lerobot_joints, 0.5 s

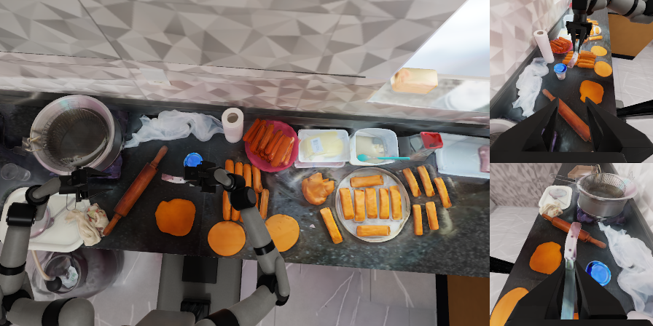R joints -27 37 -19 -109 12 26 -80, 488 -44 218, -7 82 -57, 100 8 -1, 15. L joints -4 64 22 -126 39 35 -77, 454 198 293, 18 -83 -53, -98 -22 1, 44. Camera 347 -238 1289, 19 1 -98, 6 -100 0
{"right_j1.pos": -27.0, "right_j2.pos": 37.3, "right_j3.pos": -18.9, "right_j4.pos": -108.9, "right_j5.pos": 12.3, "right_j6.pos": 25.9, "right_j7.pos": -80.0, "right_grip.pos": 16, "left_j1.pos": -4.4, "left_j2.pos": 63.6, "left_j3.pos": 21.7, "left_j4.pos": -126.4, "left_j5.pos": 38.9, "left_j6.pos": 35.2, "left_j7.pos": -77.5, "left_grip.pos": 49}

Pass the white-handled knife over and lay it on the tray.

{"right_j1.pos": -40.3, "right_j2.pos": 19.8, "right_j3.pos": -29.5, "right_j4.pos": -99.8, "right_j5.pos": 5.6, "right_j6.pos": 30.9, "right_j7.pos": -82.6, "right_grip.pos": 0, "left_j1.pos": -5.0, "left_j2.pos": 63.2, "left_j3.pos": 20.9, "left_j4.pos": -125.9, "left_j5.pos": 38.5, "left_j6.pos": 34.1, "left_j7.pos": -77.5, "left_grip.pos": 50}
